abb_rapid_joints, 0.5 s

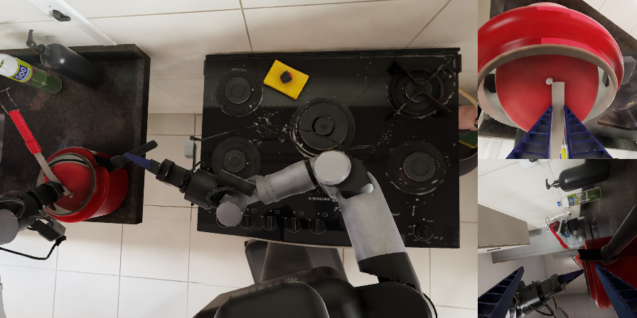R joints -74 -19 82 -94 -134 -49 -57, 446 245 197, 71 70 11, -7 23 -97, 103. L joints -97 99 -89 -80 103 70 -104, 450 498 174, 28 10 -96, -15 99 6, 18. Camera 280 -100 896, 11 12 -99, -31 -94 -15
T_ROB_R: MoveAbsJ [-74.4,-19.4,82.3,-93.8,-133.7,-48.8,-56.7], vmax, fine, tool0;
T_ROB_R: g_MoveTo 103.0;
T_ROB_L: MoveAbsJ [-97.4,98.7,-88.6,-80.2,102.6,70.1,-104.0], vmax, fine, tool0;
T_ROB_L: g_MoveTo 17.9;

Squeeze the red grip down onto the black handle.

T_ROB_R: MoveAbsJ [-75.0,-15.3,88.7,-93.2,-145.6,-62.6,-66.0], vmax, fine, tool0;
T_ROB_R: g_MoveTo 103.4;
T_ROB_L: g_MoveTo 0.0;
